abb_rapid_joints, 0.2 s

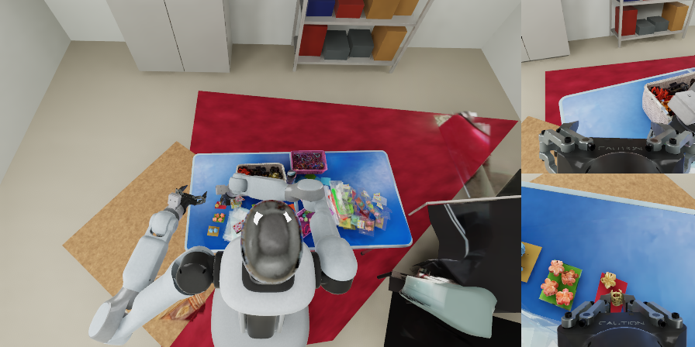R joints 2 92 -70 60 29 -35 -32, 430 228 19, 4 39 -92, 98 15 10, 17. L joints 102 -39 -54 -126 -51 32 2, 417 316 242, 77 -24 -59, -30 -95 -1, 101. Camera -117 35 1432, 46 -2 -89, 0 -100 2
T_ROB_R: MoveAbsJ [2.2,91.6,-70.1,60.3,28.9,-35.5,-32.5], vmax, fine, tool0;
T_ROB_R: g_MoveTo 16.8;
T_ROB_L: MoveAbsJ [101.7,-38.9,-53.7,-126.5,-51.1,32.3,2.1], vmax, fine, tool0;
T_ROB_L: g_MoveTo 101.0;

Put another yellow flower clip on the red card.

T_ROB_R: g_MoveTo 4.9;
